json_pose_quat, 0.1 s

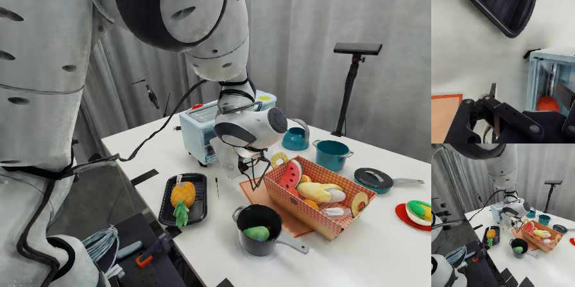R 519 224 84, 1 71 -70, 3 70 71, 89. Camera 111 -339 557, 48 72 -50, 80 -59 -9
{"arm": {"position": [0.519, 0.224, 0.084], "rotation": [0.001, -0.013, -0.923, -0.385], "gripper": 0.089}}

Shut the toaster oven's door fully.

{"arm": {"position": [0.516, 0.243, 0.147], "rotation": [-0.006, -0.019, -0.912, -0.410]}}
